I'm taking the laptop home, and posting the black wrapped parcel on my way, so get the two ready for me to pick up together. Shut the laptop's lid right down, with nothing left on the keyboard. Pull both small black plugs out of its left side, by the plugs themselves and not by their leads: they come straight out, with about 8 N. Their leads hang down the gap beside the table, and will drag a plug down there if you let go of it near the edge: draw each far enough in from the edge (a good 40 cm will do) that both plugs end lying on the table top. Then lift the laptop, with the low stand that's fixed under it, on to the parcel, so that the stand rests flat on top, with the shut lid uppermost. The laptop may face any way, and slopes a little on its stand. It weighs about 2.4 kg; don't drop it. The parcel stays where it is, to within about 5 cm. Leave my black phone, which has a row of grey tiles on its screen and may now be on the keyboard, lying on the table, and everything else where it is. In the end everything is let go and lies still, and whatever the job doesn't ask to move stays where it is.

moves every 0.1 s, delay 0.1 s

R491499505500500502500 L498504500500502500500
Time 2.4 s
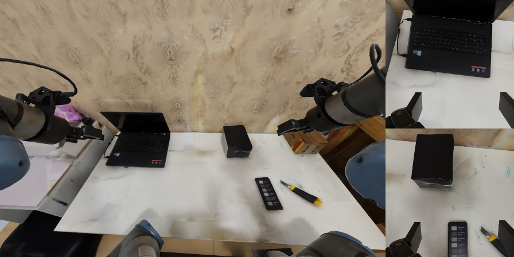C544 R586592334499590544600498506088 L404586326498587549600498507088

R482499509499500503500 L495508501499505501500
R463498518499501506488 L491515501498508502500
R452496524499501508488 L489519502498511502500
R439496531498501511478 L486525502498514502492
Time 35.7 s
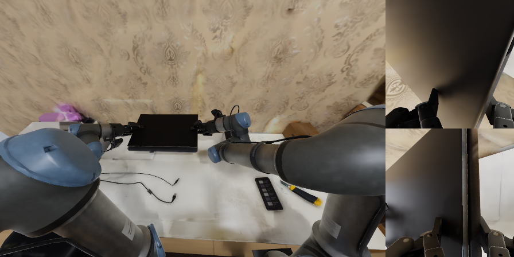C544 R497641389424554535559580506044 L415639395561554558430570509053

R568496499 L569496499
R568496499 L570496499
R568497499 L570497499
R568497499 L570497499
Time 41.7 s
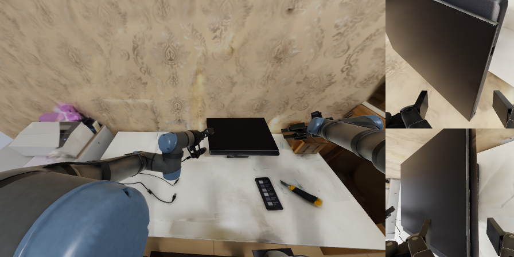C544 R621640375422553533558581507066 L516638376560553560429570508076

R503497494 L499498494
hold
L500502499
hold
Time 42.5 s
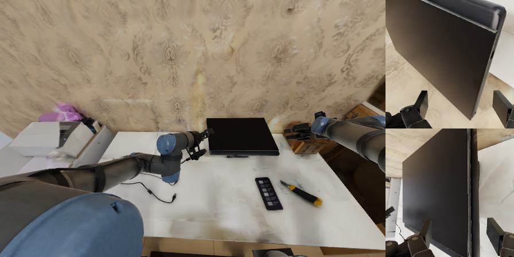C544 R622638373422553534558581508066 L516636373560553560429570508076

hold
hold
hold
hold
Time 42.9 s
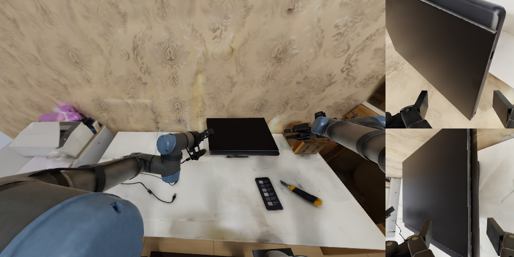C544 R622638373422553534558581507066 L516637373560553559429570508076

hold
hold
hold
hold
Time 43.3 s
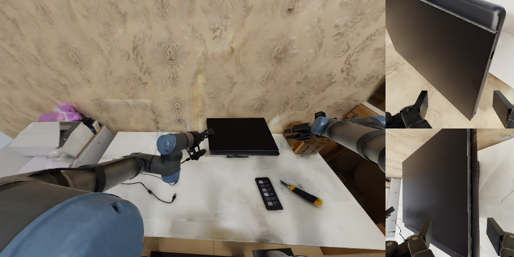C544 R622638373422553534558581507066 L516637373560553559429570508076

done
